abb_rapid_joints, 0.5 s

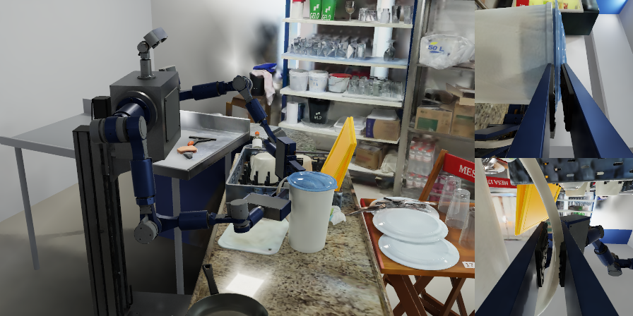R joints -83 80 90 -91 -83 -68 -83, 503 -95 173, 38 92 0, -92 38 -2, 9. L joints -13 96 74 -67 66 60 64, 571 -77 254, 44 -90 -1, 2 0 100, 5. Camera 521 -1774 918, -10 93 -34, 99 11 0
T_ROB_R: MoveAbsJ [-83.4,80.1,90.3,-90.8,-83.1,-67.7,-82.7], vmax, fine, tool0;
T_ROB_R: g_MoveTo 8.6;
T_ROB_L: MoveAbsJ [-12.7,95.6,73.9,-67.5,66.3,59.6,64.4], vmax, fine, tool0;
T_ROB_L: g_MoveTo 5.0;

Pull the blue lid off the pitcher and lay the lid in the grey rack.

T_ROB_R: MoveAbsJ [-83.6,80.1,90.0,-91.5,-83.7,-67.5,-81.0], vmax, fine, tool0;
T_ROB_R: g_MoveTo 0.0;
T_ROB_L: MoveAbsJ [-14.6,95.3,73.4,-69.3,66.5,58.7,64.0], vmax, fine, tool0;
T_ROB_L: g_MoveTo 0.0;
